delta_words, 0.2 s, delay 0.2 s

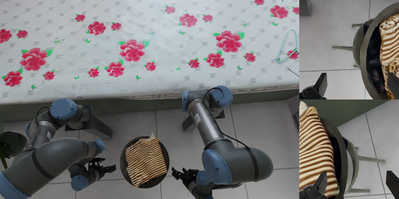R 175 1315 -61, -41 75 53, 86 51 -6, 87. L -283 1264 -48, 28 93 23, 95 -30 10, 88. Camera 1106, -1 95 32, 100 1 0

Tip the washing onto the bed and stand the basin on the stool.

R left 7 down 7 away 6 tipaway 1 close 41 L right 9 down 15 away 4 tipaway 1 close 42
